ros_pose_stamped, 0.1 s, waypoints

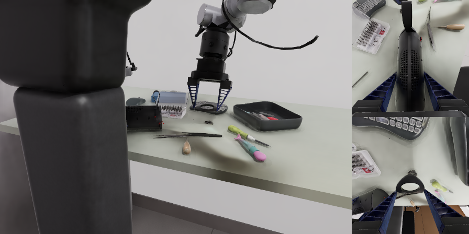R 343 -169 61, -30 1 -95, 4 -100 -2, 74. L 208 41 28, 30 -54 -79, -88 -48 -1, 73. Camera -441 -407 300, 87 38 -32, 40 -92 0
right_pose: {position: {x: 0.3430, y: -0.1695, z: 0.0608}, orientation: {x: -0.988, y: -0.023, z: 0.153, w: 0.007}}
right_gripper: {position: 0.0743}
left_pose: {position: {x: 0.2077, y: 0.0410, z: 0.0282}, orientation: {x: 0.813, y: -0.483, z: 0.281, w: 0.163}}
left_gripper: {position: 0.0731}

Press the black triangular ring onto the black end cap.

right_pose: {position: {x: 0.3382, y: -0.1627, z: 0.0623}, orientation: {x: -0.994, y: -0.066, z: 0.084, w: 0.024}}
right_gripper: {position: 0.0329}
left_pose: {position: {x: 0.2086, y: 0.0419, z: 0.0283}, orientation: {x: 0.813, y: -0.481, z: 0.284, w: 0.167}}
left_gripper: {position: 0.0328}
